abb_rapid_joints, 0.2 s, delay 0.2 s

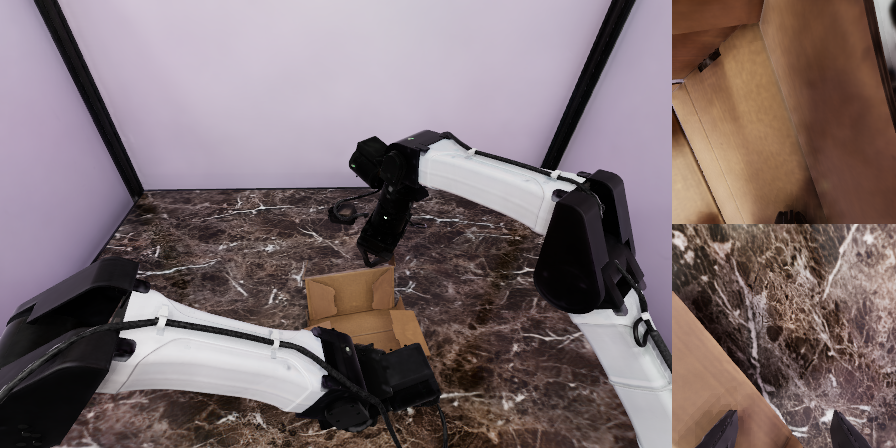R joints 43 138 131 -70 -2 -26, 402 -72 85, 14 17 -98, 90 -44 5, 56. L joints -77 127 87 -33 -34 31, 194 -37 14, 59 -12 -80, -77 19 -61, 0. Camera -87 1 580, 76 0 -65, 0 -100 -1
T_ROB_R: MoveAbsJ [42.6,137.7,130.6,-70.4,-2.1,-25.8], vmax, fine, tool0;
T_ROB_R: g_MoveTo 56.2;
T_ROB_L: MoveAbsJ [-77.4,126.7,86.8,-32.8,-34.0,31.3], vmax, fine, tool0;
T_ROB_L: g_MoveTo 0.0;

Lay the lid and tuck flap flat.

T_ROB_R: MoveAbsJ [44.9,125.8,118.0,-59.7,0.7,-3.0], vmax, fine, tool0;
T_ROB_R: g_MoveTo 56.4;
T_ROB_L: MoveAbsJ [-77.0,127.4,87.3,-33.0,-33.6,31.3], vmax, fine, tool0;
